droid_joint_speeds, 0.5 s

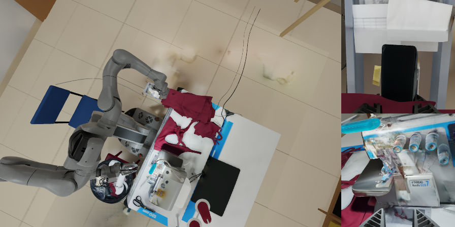R joints -161 -3 16 -166 21 1 20, 206 -168 184, 80 32 -50, 23 -94 -24, 33. L joints 133 61 -59 -121 91 -65 -15, 158 495 -31, 8 0 -100, -2 100 0, 39. Camera 310 282 1206, -3 6 -100, 91 42 0

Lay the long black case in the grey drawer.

[0.00, 0.00, 0.00, 0.00, 0.00, 0.00, 0.00, 0.72, 0.11, -0.18, 0.15, -0.10, 0.39, 0.47, 0.22, 0.73]
